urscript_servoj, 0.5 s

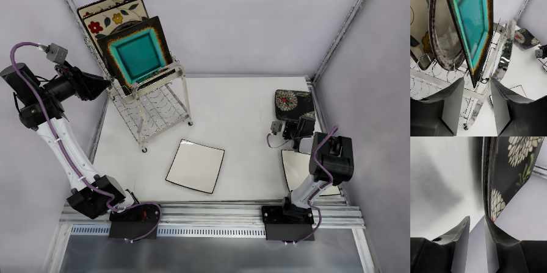R joints -12 99 36 24 -5 -92, 403 -420 48, 78 -10 -62, 62 -10 78, 20. L joints 38 77 95 -35 76 5, 317 346 452, 77 -63 -11, -60 -77 20, 38. Camera -171 15 969, 49 1 -87, 2 -100 -1
servoj([-0.2130, 1.7260, 0.6204, 0.4272, -0.0818, -1.5984]) # right
rq_move(197) # right
servoj([0.6561, 1.3409, 1.6611, -0.6116, 1.3285, 0.0835]) # left
rq_move(148) # left

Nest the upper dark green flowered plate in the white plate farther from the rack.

servoj([-0.2016, 1.7808, 0.6485, 0.4898, -0.0890, -1.6192]) # right
rq_move(200) # right
